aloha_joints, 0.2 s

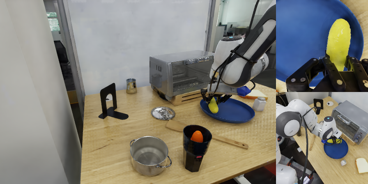R joints 14 21 -30 -136 -1 165 47, 519 -182 28, 11 -21 -97, 87 50 -1, 33. Camera 304 548 417, 66 -63 -42, -70 -72 -3
[0.243, 0.370, -0.521, -2.372, -0.018, 2.882, 0.816, 0.37]

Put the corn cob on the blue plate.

[0.234, 0.389, -0.512, -2.356, -0.015, 2.884, 0.816, 0.00]
